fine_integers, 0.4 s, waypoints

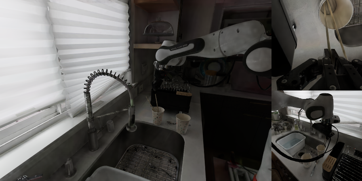R 578 -302 221, 22 2 -98, 16 99 5, 5. Camera 329 527 558, 40 -84 -36, -90 -43 0
57772,-30211,22096,2386,29168,548,499

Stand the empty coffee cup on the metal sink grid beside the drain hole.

58074,-30174,21926,2305,29025,476,2779
